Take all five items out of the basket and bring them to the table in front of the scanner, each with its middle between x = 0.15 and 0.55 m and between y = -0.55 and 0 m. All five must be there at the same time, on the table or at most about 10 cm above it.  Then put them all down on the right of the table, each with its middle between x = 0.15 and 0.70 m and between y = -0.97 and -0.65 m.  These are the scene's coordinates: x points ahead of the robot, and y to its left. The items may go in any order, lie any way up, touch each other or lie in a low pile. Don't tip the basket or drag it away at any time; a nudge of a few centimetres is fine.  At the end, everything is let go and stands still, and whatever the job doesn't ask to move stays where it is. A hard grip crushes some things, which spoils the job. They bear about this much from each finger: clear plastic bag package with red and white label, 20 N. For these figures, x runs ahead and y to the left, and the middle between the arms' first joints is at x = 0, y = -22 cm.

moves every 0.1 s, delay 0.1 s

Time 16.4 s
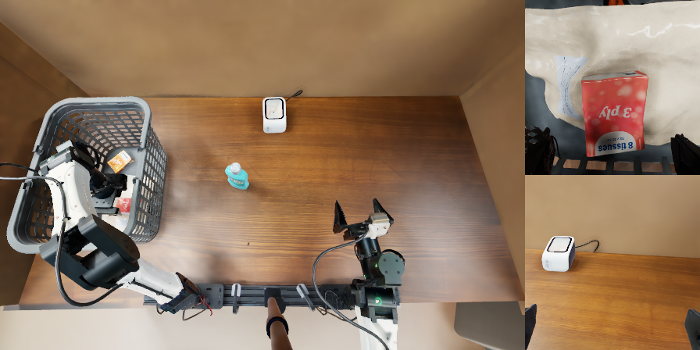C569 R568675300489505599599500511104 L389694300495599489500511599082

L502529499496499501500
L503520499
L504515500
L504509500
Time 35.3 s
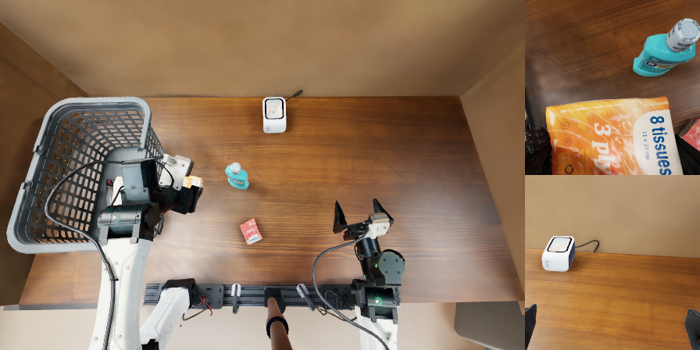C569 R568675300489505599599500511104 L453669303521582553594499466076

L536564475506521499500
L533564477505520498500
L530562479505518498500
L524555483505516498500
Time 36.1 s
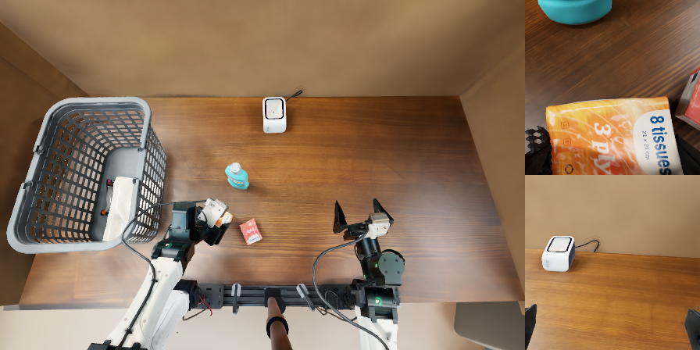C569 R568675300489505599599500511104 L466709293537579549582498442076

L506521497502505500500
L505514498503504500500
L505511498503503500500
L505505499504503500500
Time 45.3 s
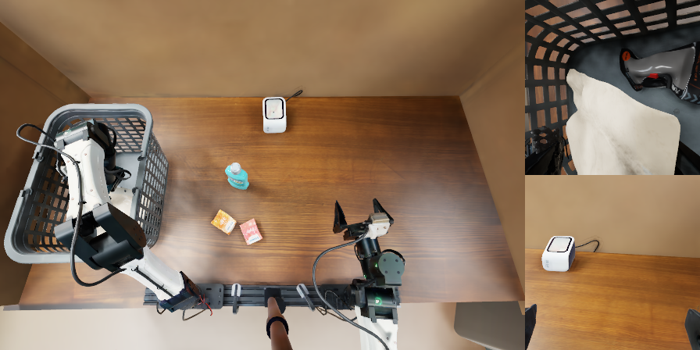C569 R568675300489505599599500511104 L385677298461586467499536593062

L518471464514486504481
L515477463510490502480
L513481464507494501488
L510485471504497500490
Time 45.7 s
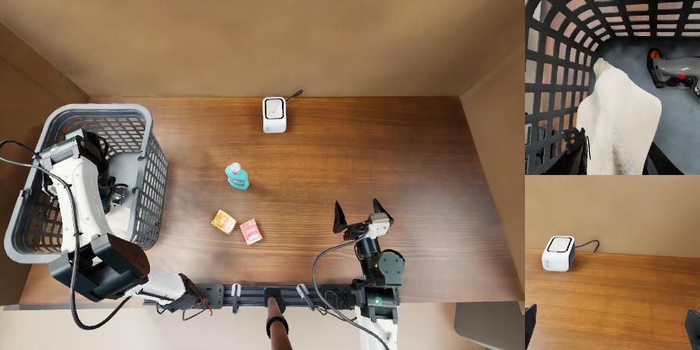C569 R568675300489505599599500511104 L388670287461587469487528595034

L508488478503499500495
L506491487503500500485
L506493493503501500487
L505493496503502500494
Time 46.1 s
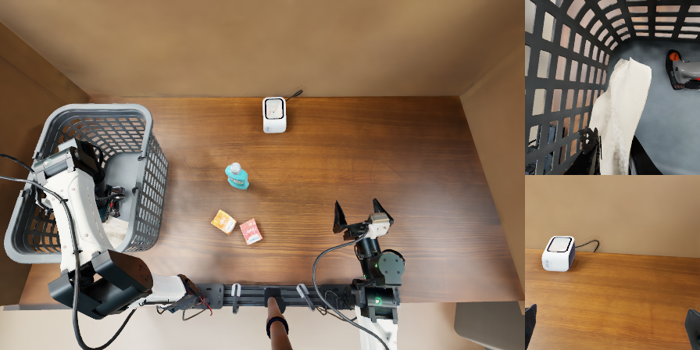C569 R568675300489505599599500511104 L389669281461587469484527595014

L504493497503502500500
L504492498503502500500
L504492498503501500500
L504493499503501500500
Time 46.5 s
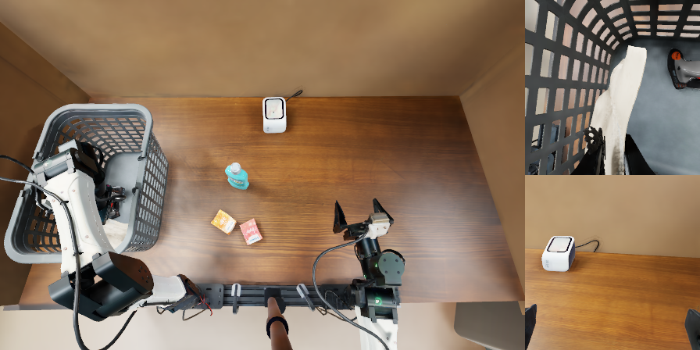C569 R568675300489505599599500511104 L389668280461587469484526595014

L503496499
L502499500
hold
hold
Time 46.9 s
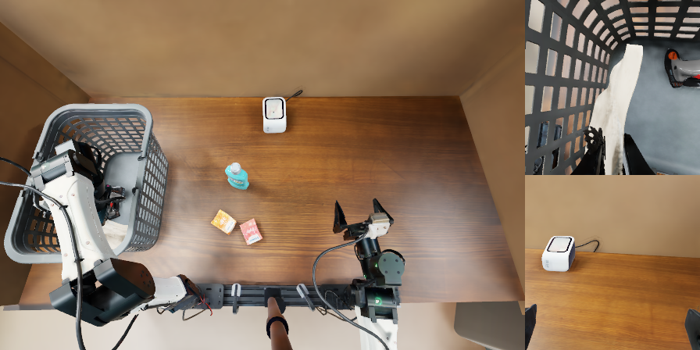C569 R568675300489505599599500511104 L390667280461587472485524596014

L500500500500500499493
L500500500500500500493
hold
hold
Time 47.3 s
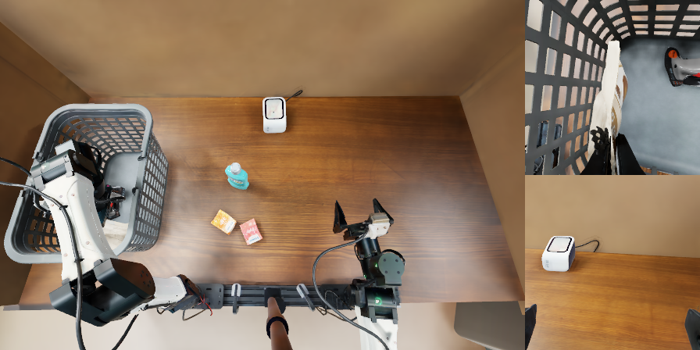C569 R568675300489505599599500511104 L390667280461588472485524596007

hold
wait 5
L499491504503500502500
L499482508506500504500
L498465515513501507500
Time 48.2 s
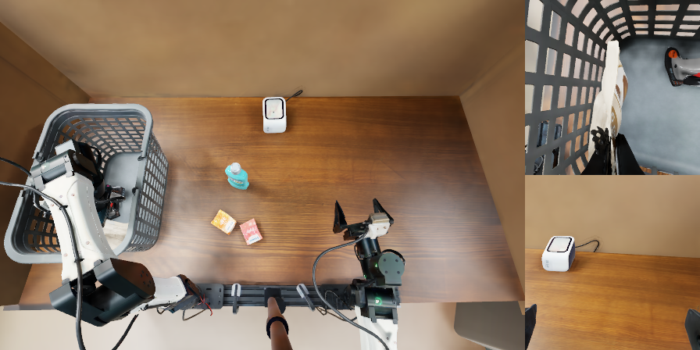C569 R568675300489505599599500511104 L390666280461588472485524596006

L498450521520501509500
L500437523526503508500
L504432523529505506500
L508432522529508505500
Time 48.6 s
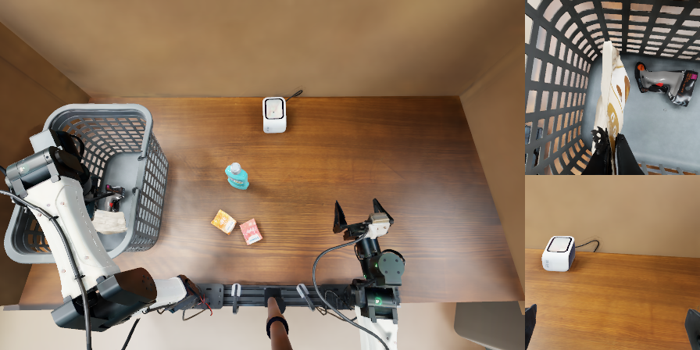C569 R568675300489505599599500511104 L389649286453588494485499599006

L510435521529511504500
L511443519525513503500
L511449517522513503500
L509462514517511503500
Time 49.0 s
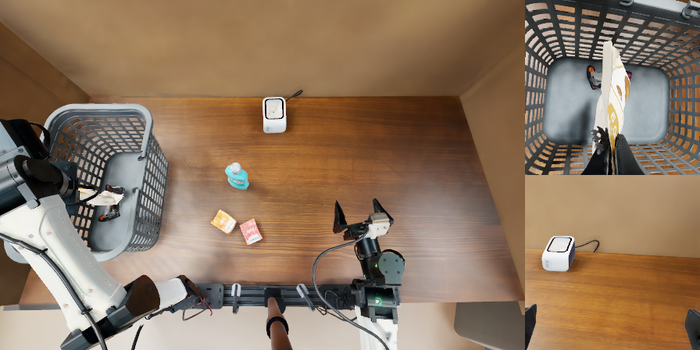C569 R568675300489505599599500511104 L391630292450584523495471596006

L508472511512509502500
L505481509508506502500
L502486507506504502500
L500491505504503501500
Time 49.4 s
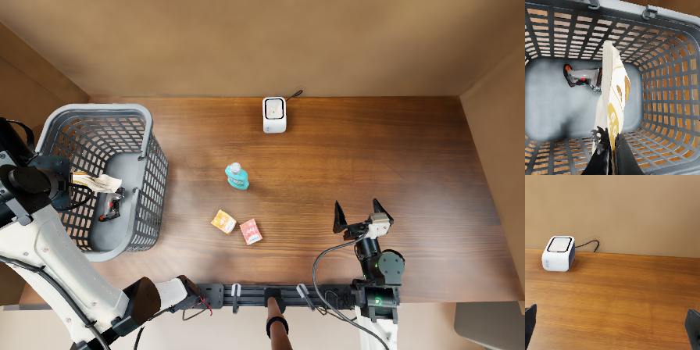C569 R568675300489505599599500511104 L393625293451581532501464593006

L500492505504502501500
L499492504504502502500
L499492504503501502500
L499493503503501502500
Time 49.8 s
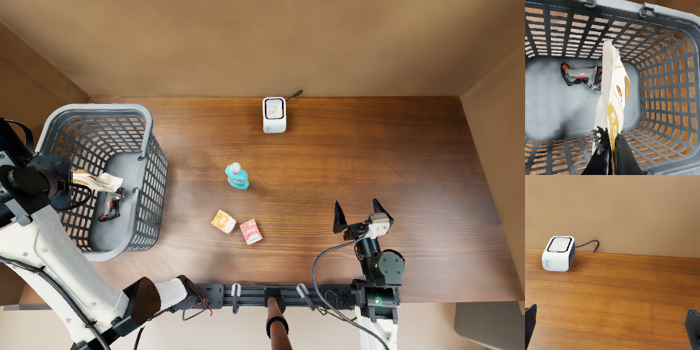C569 R568675300489505599599500511104 L393624294451581534502462593006

L500495502
L500498501
hold
hold
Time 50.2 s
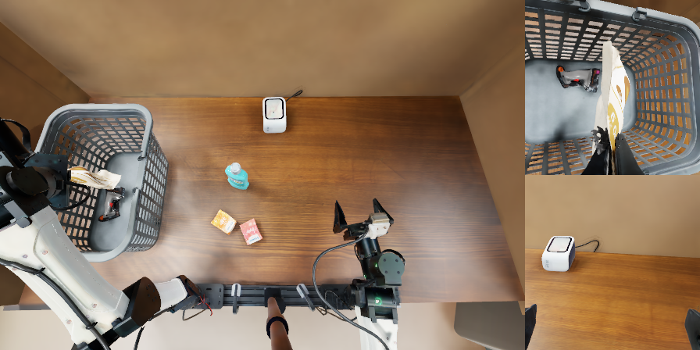C569 R568675300489505599599500511104 L393623295451580536503461592006

hold
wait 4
L506492503503501501500
L511484506506502503500
L519466514513506506500
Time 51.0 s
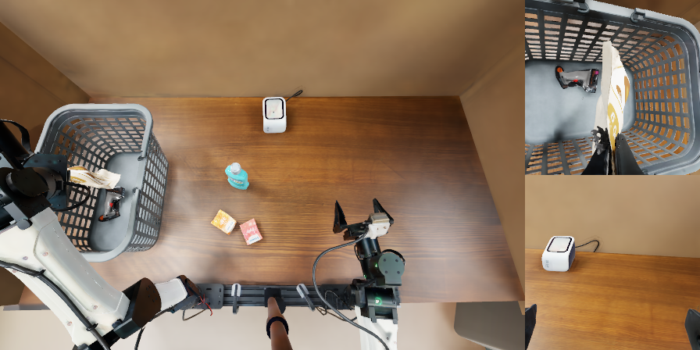C569 R568675300489505599599500511104 L394622295450579537504460591006

L526452520519510507500
L533449525519518508500
L539454529516525507500
L545472532506533508500
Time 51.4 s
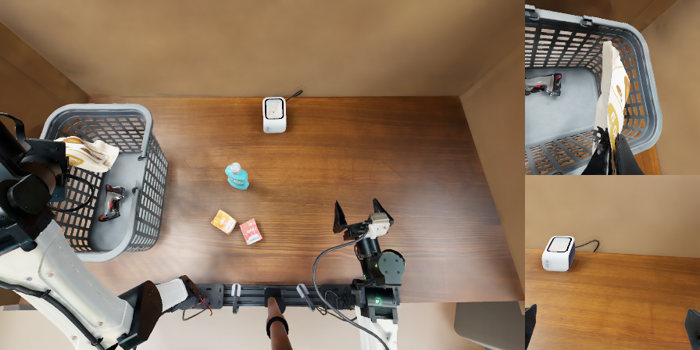C569 R568675300489505599599500511104 L403605302451563560523443579006

L549487535497537509500
L550505538489539511500
L549517537485538513500
L548523534484537516500
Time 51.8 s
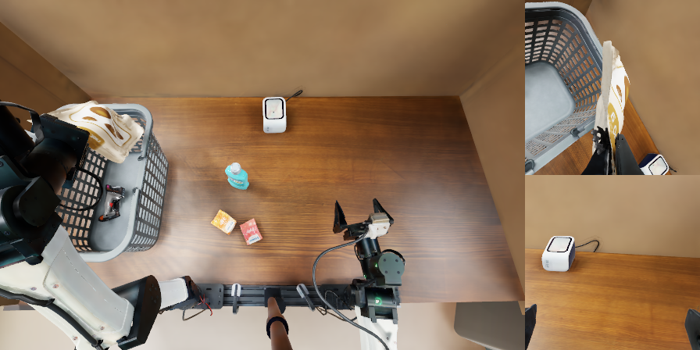C569 R568675300489505599599500511104 L418601312470561574556449565006

L547522529485537518500
L546525526485536520500
L545528526485536521500
L545531525486535522500
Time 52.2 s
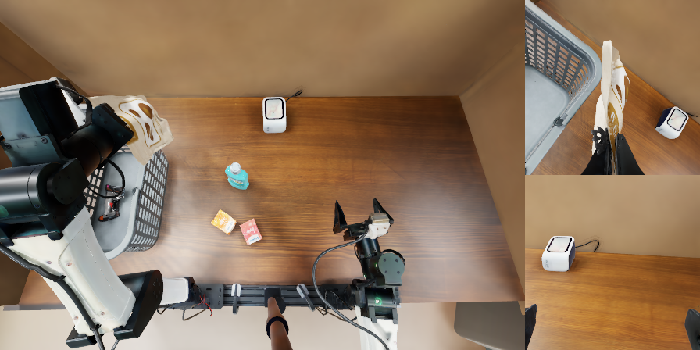C569 R568675300489505599599500511104 L433605319486565575585469543006

L544534526486535523500
L545536525488535524500
L546536524490535525500
L547537521492535525500
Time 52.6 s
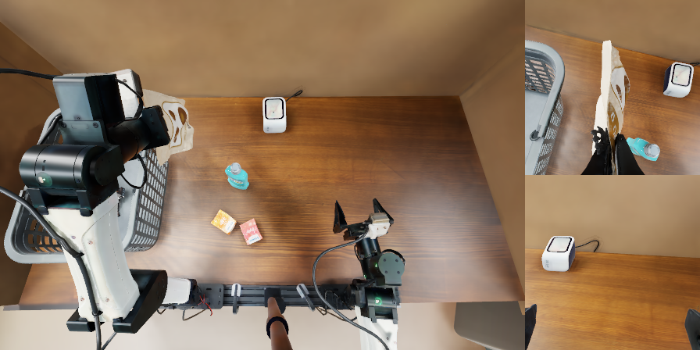C569 R568675300489505599599500511104 L449614326499570571599492509006

L547535518495535526500
L549535514498534526500
L550534510500535525500
L551533505503535524500
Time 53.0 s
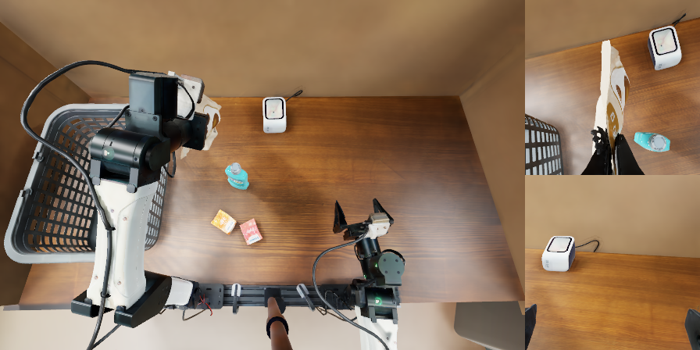C569 R568675300489505599599500511104 L466625333509572569595515471006

L552532503506535523500
L557535500507536522500
L559538498508536521500
L563543496509536520500
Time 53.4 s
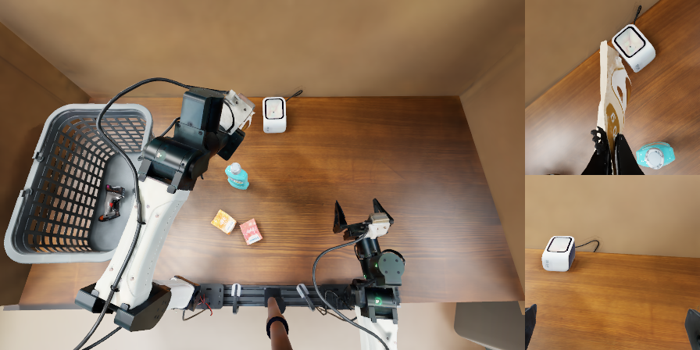C569 R568675300489505599599500511104 L483633335520568570576534445006

L566546494510536518500
L568548492513536516500
L568549490514537515500
L567553490516536515500
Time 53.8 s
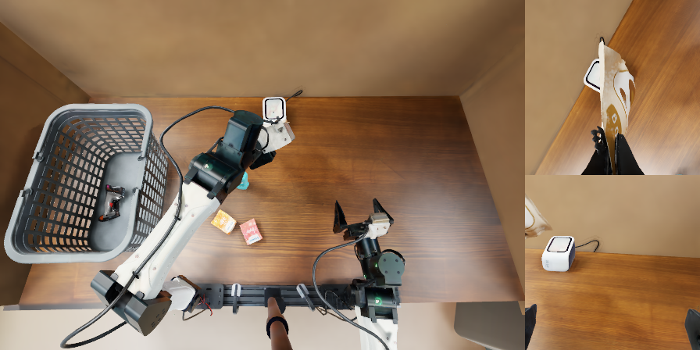C569 R568675300489505599599500511104 L508647336539559571542557430006

L567556492518535515500
L565565494519532516500
L563575496520529518500
L556577496521525518500
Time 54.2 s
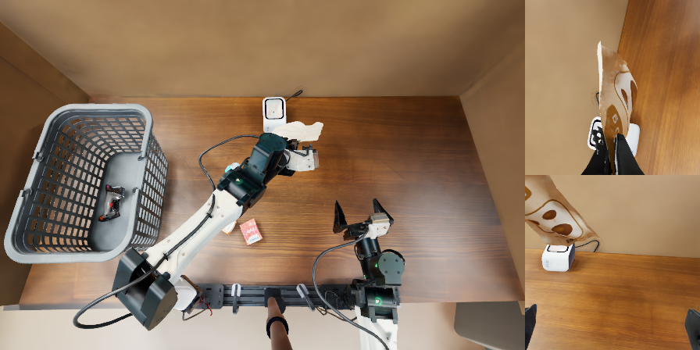C569 R568675300489505599599500511104 L529659338557541571515580441006

L551576496521523518500
L539573495517518516500
L531571494513514514500
L520563492506509511500
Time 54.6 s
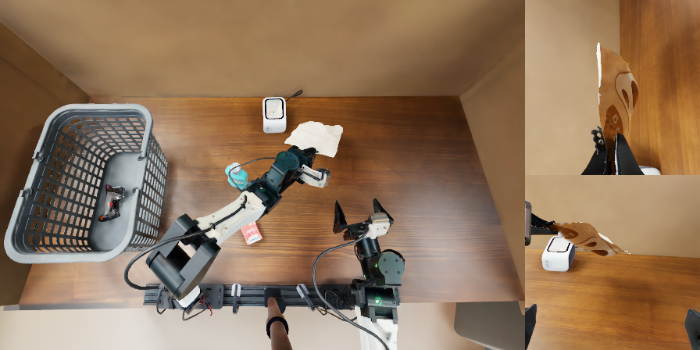C569 R568675300489505599599500511104 L541674339565530569499592461006

L513557490501507508500
L508546490498505506500
L506540490497504504500
L505533490497503503500
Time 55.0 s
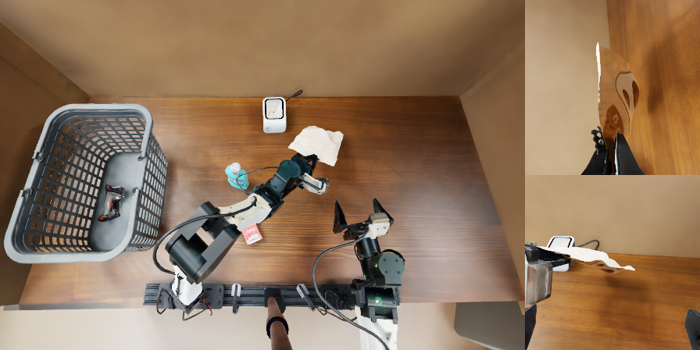C569 R568675300489505599599500511104 L544685340567530569492594467006

L505528490496503503500
L505525490495503503500
L505522491496503503500
L505522491496503503500
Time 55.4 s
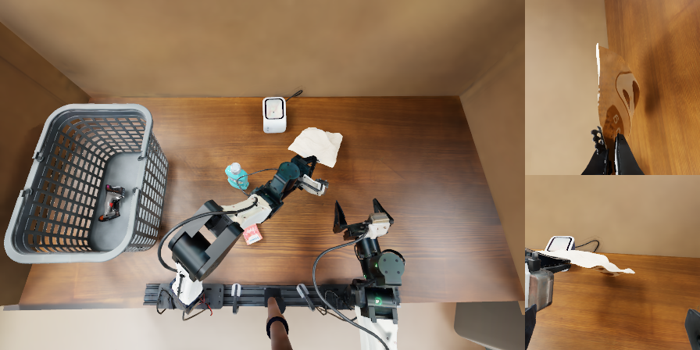C569 R568675300489505599599500511104 L544687339567529569492594468006

L505522491496503503500
L505520491496502502500
L504513494497502501500
L502505497
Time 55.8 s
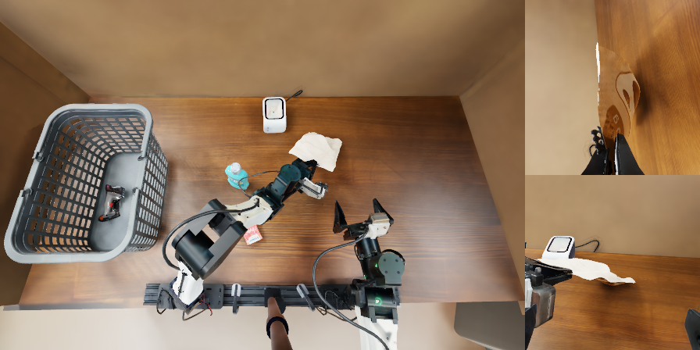C569 R568675300489505599599500511104 L545692337567533566489593465006

hold
hold
hold
hold
L499500501500499500525
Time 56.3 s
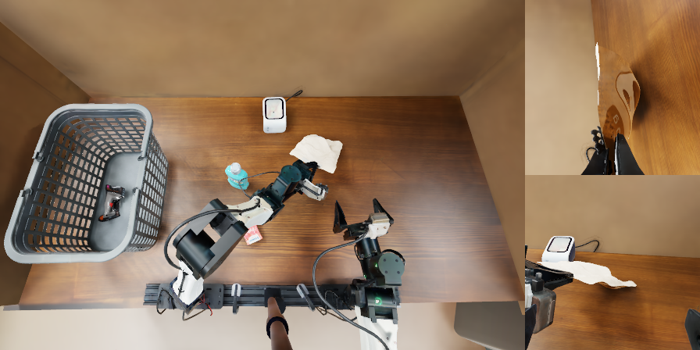C569 R568675300489505599599500511104 L545692337568533565488593465006

L499500501500499500525
L499500500500499500511
L499500501
hold
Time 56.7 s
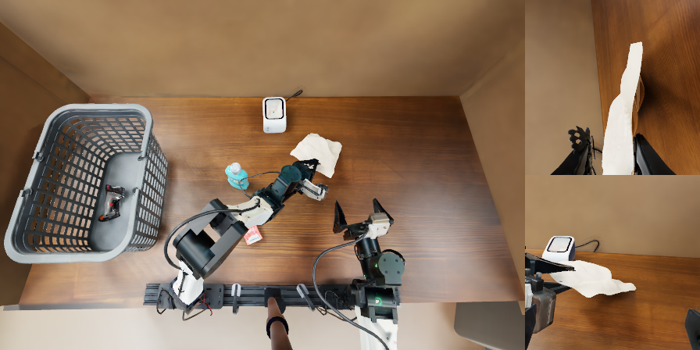C569 R568675300489505599599500511104 L545693337568533565488593465030

hold
L496508497
L493517494
L489530490
L488539488
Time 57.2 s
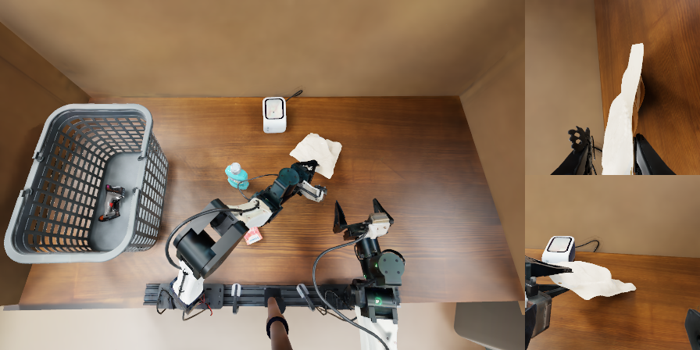C569 R568675300489505599599500511104 L544694336568531566490594466030

L487542487498500502500
L486541488498500502500
L486536487
L485534487
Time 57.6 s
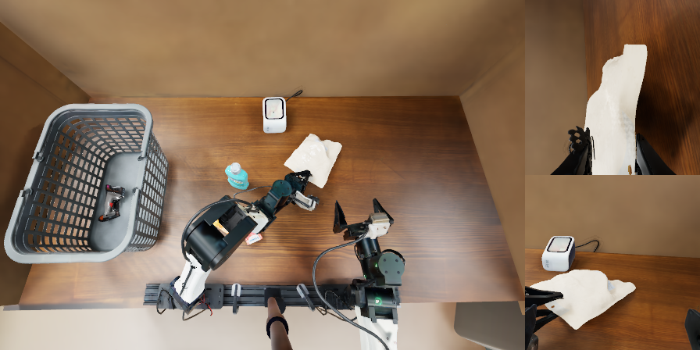C569 R568675300489505599599500511104 L540706331568531566490593466030

L478522481
L472512475
L470493474
L472471476
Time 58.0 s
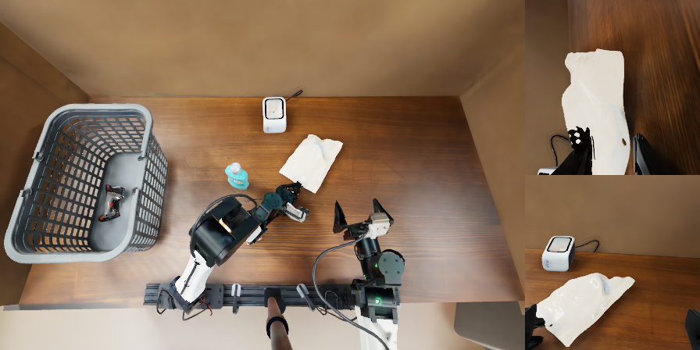C569 R568675300489506599599500511104 L531715321567536564487592462030

L468449481500498499500
L462441484498496500500
L451434491496491500500
L443432495493487500500
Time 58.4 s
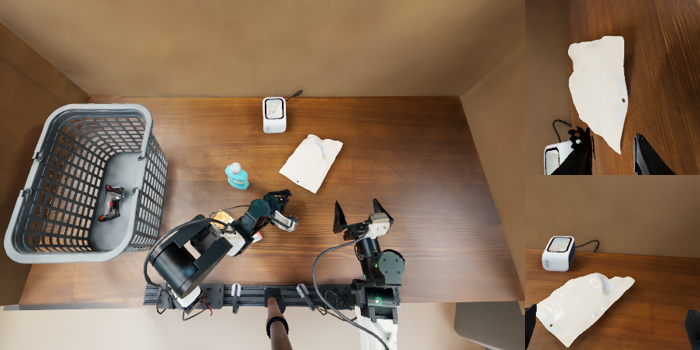C569 R568675300489506599599500511104 L518702313563544564484588456030

L438433498491484499508
L436433501492481499508
L438429505493479498511
L439425507494477497507
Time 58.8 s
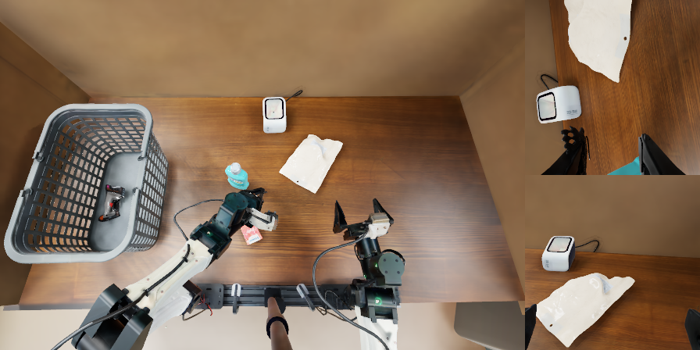C569 R568675300489506599599500511104 L495687309546560565488577437041

L436425508494475497510
L434429506494474498508
L431432505494472498511
L430434503494471499508
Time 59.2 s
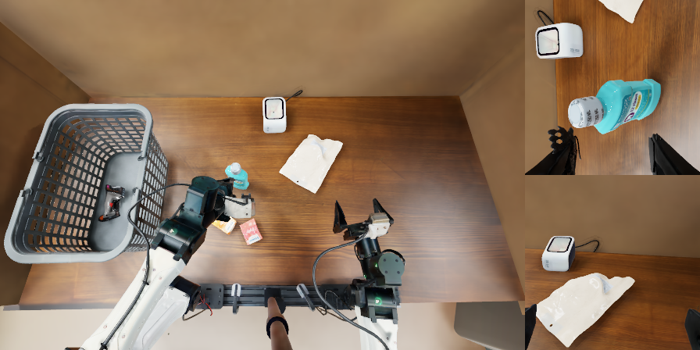C569 R568675300489506599599500511104 L476671309529570565504567426053

L429436502494469498511
L428441501492468498508
L426448500491467498509
L425452499491466498506
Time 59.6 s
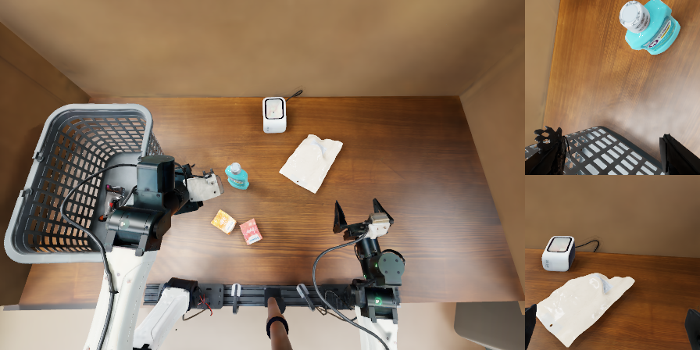C569 R568675300489506599599500511104 L449651308505581559535554423069

L424459498491466497500
L423465496491466497500
L422478495490466497500
L422487493490466496500
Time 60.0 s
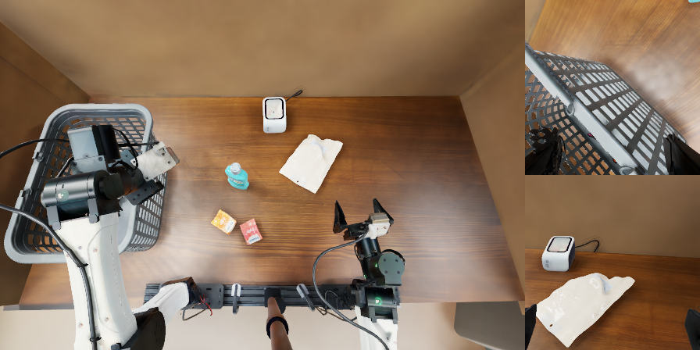C569 R568675300489506599599500511104 L427642307490588546561542433072

L424506491490468496500
L428519491490470497500
L439532489490474497500
L446538489491477497500
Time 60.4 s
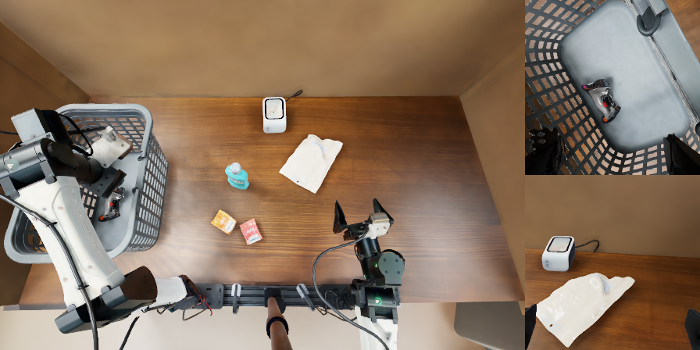C569 R568675300489506599599500511104 L402646306482594529583530454072

L453545489492481498500
L458553488490483497500
L463558487490484497500
L465560488490485497500
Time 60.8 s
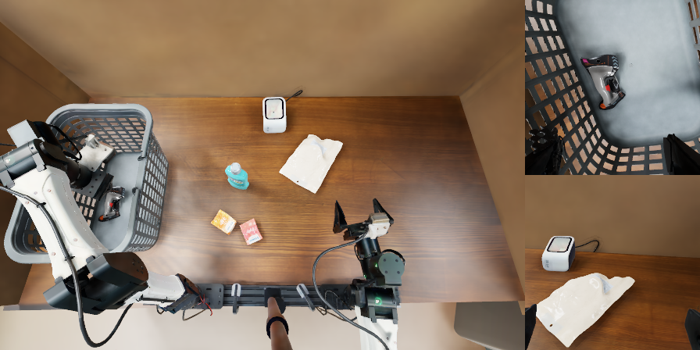C569 R568675300489506599599500511104 L387662305480596517592525470072

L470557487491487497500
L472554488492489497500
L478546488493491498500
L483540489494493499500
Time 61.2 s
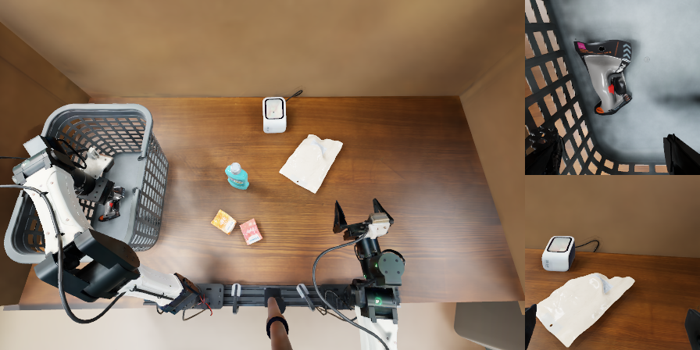C569 R568675300489506599599500511104 L377684303482598506596519481072

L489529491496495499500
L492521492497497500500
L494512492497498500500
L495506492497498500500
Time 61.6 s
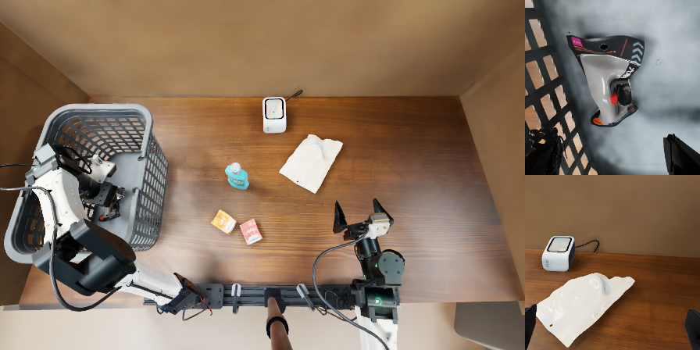C569 R568675300489506599599500511104 L375691303482598503597519483072

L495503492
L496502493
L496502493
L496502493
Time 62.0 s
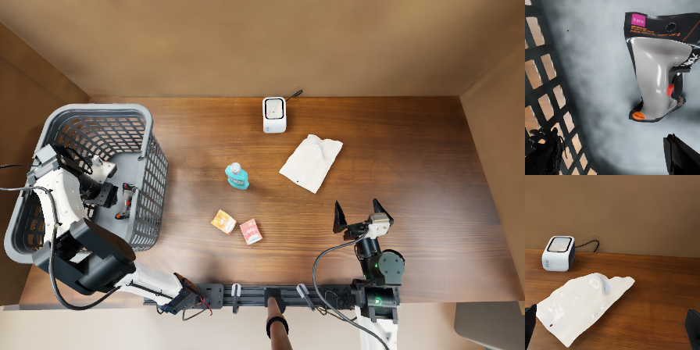C569 R568675300489506599599500511104 L375691303482598503597519484072

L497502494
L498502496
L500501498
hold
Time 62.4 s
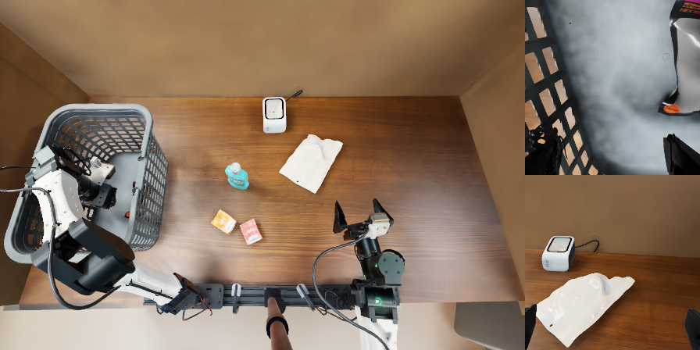C569 R568675300489506599599500511104 L374692302481598501597519485072

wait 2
L510505501501502497500
L520510502502503493500
L536518504503504488500
L547519510506505485500
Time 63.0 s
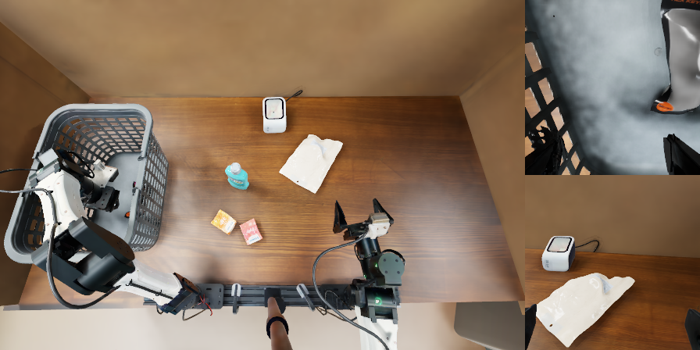C569 R568675300489506599599500511104 L378697299487599498598512484072

L550521514508506485500
L548520518510506487500
L533519517510504491500
L520517515509502495500
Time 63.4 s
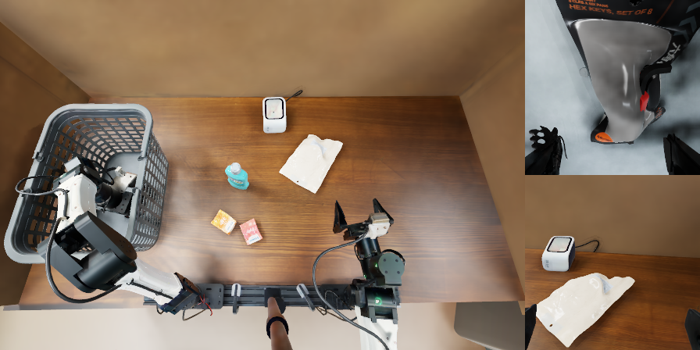C569 R568675300489506599599500511104 L391708300502600500598498479072

L511512513507501498500
L509511511505501498500
L509506510504501498500
L509504509503501498500
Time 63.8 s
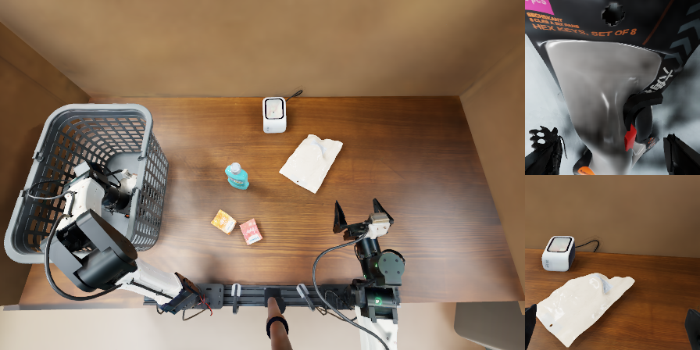C569 R568675300489506599599500511104 L391712301502600504598499480072

L508502509503502498500
L507501509503502498500
L507501509503502498500
L507500509503502499500
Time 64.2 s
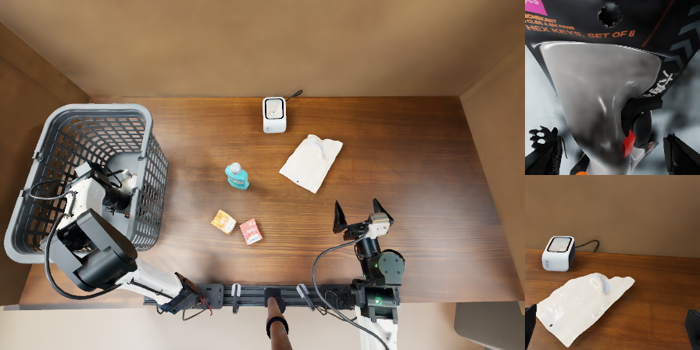C569 R568675300489506599599500511104 L392713301503600504598498480072

L506500507503501499500
L504500504
L502499502
L501499501
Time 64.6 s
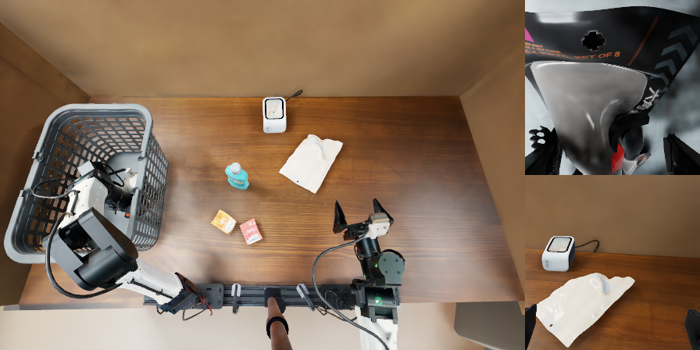C569 R568675300489506599599500511104 L394713303504600506598497479072

L500499501
hold
L499498500
L499498500
L499498500
L499498500
L499498500
L499498500
hold
L499498500
L499498500
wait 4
L499498500500500500460
